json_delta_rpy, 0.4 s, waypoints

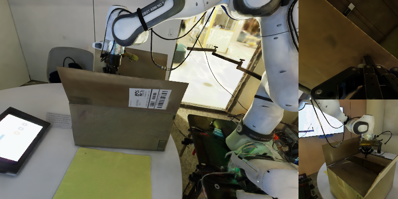R 681 -102 284, 7 11 -99, -74 67 3, 0. Camera 467 527 628, 1 -86 -52, -98 -10 15

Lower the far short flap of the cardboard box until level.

{"arm": {"position": {"x": -4.3, "y": -4.7, "z": -11.3}, "rotation": {"roll": -2.0, "pitch": 0.7, "yaw": 0.4}}}
